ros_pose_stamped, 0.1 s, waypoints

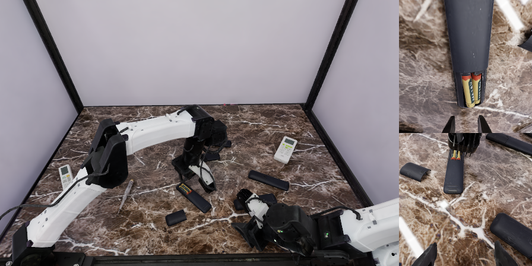R 129 -125 55, 54 62 -57, 75 -66 0, 57. L 269 48 48, -7 21 -98, -73 66 19, 24. Camera -174 -20 663, 73 3 -68, 4 -100 -1
right_pose: {position: {x: 0.1290, y: -0.1250, z: 0.0554}, orientation: {x: -0.807, y: -0.367, z: -0.421, w: 0.191}}
right_gripper: {position: 0.0567}
left_pose: {position: {x: 0.2685, y: 0.0480, z: 0.0479}, orientation: {x: -0.397, y: 0.911, z: 0.111, w: 0.010}}
left_gripper: {position: 0.0236}

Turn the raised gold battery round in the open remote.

right_pose: {position: {x: 0.1294, y: -0.1252, z: 0.0556}, orientation: {x: -0.807, y: -0.365, z: -0.423, w: 0.192}}
right_gripper: {position: 0.0580}
left_pose: {position: {x: 0.2643, y: 0.0538, z: 0.0318}, orientation: {x: -0.398, y: 0.907, z: 0.136, w: 0.001}}
left_gripper: {position: 0.0166}
